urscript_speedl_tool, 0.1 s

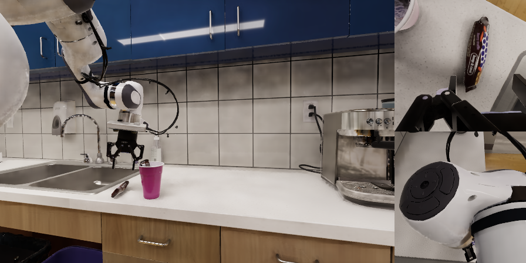R -295 168 760, -10 98 -15, -97 -12 -20, 70. Camera 444, 0 3 100, 100 1 0

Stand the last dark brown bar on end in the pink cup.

speedl(in_tool([-0.029, 0.031, 0.032, 0.06, 0.20, 0.28]), a=5)
rq_move(49)
